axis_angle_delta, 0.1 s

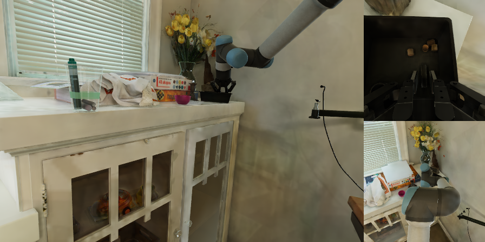R 645 -602 425, 5 -48 -87, -98 -19 5, 21. Camera 389 492 466, 40 -90 -17, -91 -42 6

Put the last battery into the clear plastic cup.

position: 0.1 -0.3 -1.2; rotation: -0.31 -0.03 -0.95 0.8; gripper: 2.2
